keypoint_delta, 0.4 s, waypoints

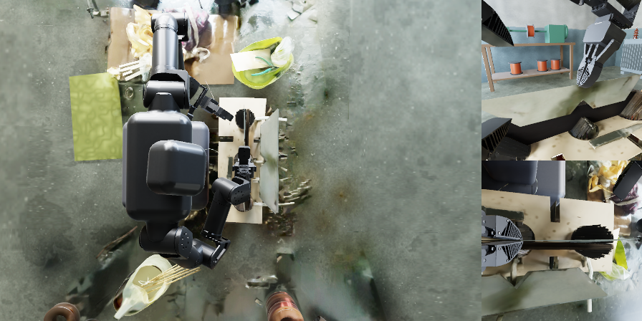R 59 1851 21, 2 92 39, 100 -2 -1, 2. L 5 1807 191, 81 31 -50, -26 95 17, 94. Camera 1996, 2 100 1, 100 -2 0

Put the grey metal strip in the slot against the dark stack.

R502530499505500500496501500 L500500500500500500500500500
